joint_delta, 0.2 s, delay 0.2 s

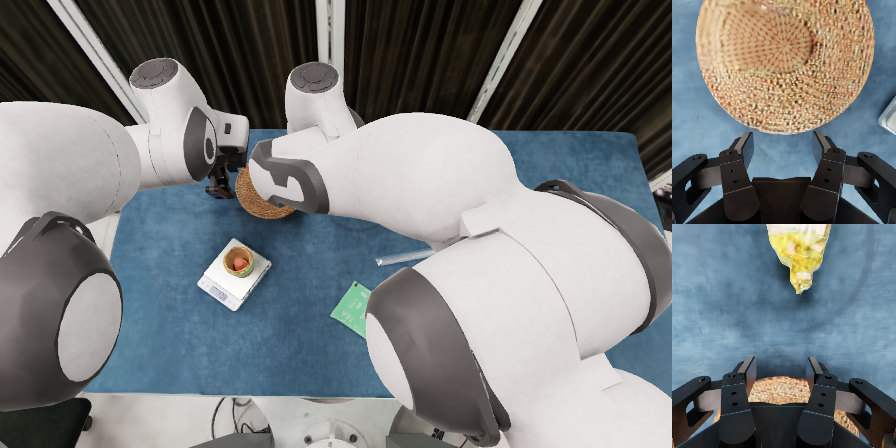R joints 20 37 4 -103 1 143 69, 603 23 55, 2 6 -100, -100 3 -1, 46. L joints -8 30 4 -115 -12 146 51, 606 197 62, 1 -9 -100, -100 1 -2, 54. Camera 176 -30 851, 38 0 -92, 0 -100 0

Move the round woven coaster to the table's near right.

R496464514471511487491500 L486470502472507488484500
